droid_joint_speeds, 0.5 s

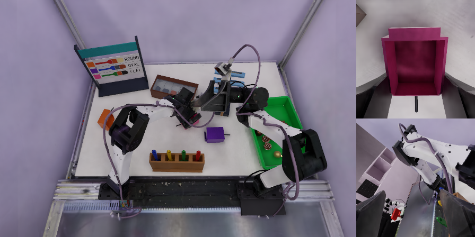R joints 21 85 51 73 -71 86, 230 -33 371, -11 97 22, 64 24 -73, 83. L joints -39 118 80 -24 9 19, 350 6 32, 25 -41 -87, -86 -51 -1, 66. Camera -157 29 973, 48 2 -88, 0 -100 -3

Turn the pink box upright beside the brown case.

[0.00, 0.00, 0.00, 0.00, 0.00, 0.00, 0.04, 0.00, 0.01, 0.01, -0.01, 0.00, 0.00, 0.71]
